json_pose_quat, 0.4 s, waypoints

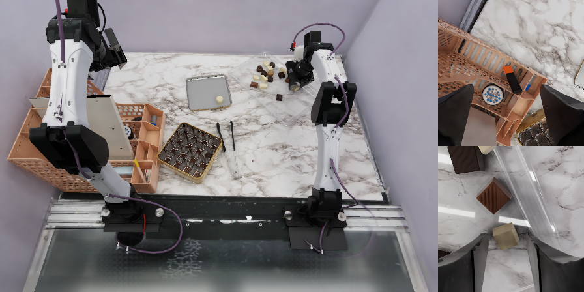R 571 -314 23, 40 10 -91, 25 -97 0, 45. L 373 377 292, 55 33 -77, 52 -86 0, 86. Camera -189 15 839, 48 1 -88, 2 -100 0
{"right": {"position": [0.571, -0.314, 0.023], "rotation": [0.026, -0.969, -0.123, -0.212], "gripper": 0.045}, "left": {"position": [0.373, 0.377, 0.292], "rotation": [0.093, -0.906, -0.251, -0.328], "gripper": 0.086}}

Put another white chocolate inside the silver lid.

{"right": {"position": [0.571, -0.314, 0.021], "rotation": [0.025, -0.970, -0.123, -0.207], "gripper": 0.046}, "left": {"position": [0.372, 0.376, 0.293], "rotation": [0.090, -0.907, -0.247, -0.329]}}
